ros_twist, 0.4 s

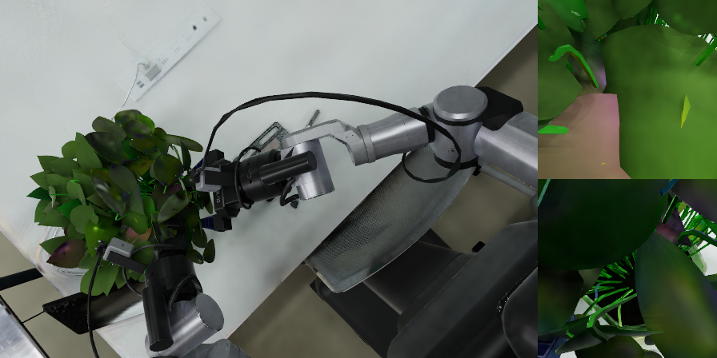R 472 219 133, 45 78 -44, 77 -58 -24, 103. L 506 278 160, 76 -25 -60, 17 -82 55, 103. Camera 353 103 1002, 4 -4 -100, -71 -71 0

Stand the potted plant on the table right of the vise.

right_twist: {linear: {x: 0.000, y: -0.001, z: -0.001}, angular: {x: 0.00, y: -0.01, z: 0.01}}
right_gripper: {position: 0.103}
left_twist: {linear: {x: 0.000, y: 0.000, z: -0.001}, angular: {x: 0.00, y: 0.00, z: -0.01}}
left_gripper: {position: 0.103}
